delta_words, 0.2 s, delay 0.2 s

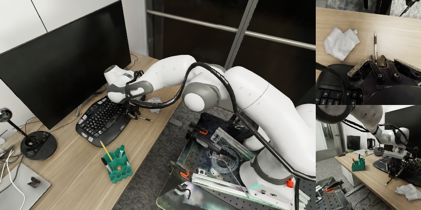R -127 821 622, 33 93 -14, -37 -1 -93, 38. Camera 837, 0 76 65, 100 0 0

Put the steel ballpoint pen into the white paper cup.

R right 1 down 2 away 4 tipaway 1 tipleft 1 close 37
